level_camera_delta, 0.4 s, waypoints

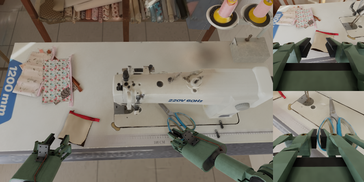R 166 733 149, -41 77 50, 77 0 63, 8. L -240 702 124, 7 67 74, 100 0 -9, 38. Camera 793, 3 92 40, 100 -4 0

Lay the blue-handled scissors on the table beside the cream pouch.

R509473460500473501492 L500502500500500500502
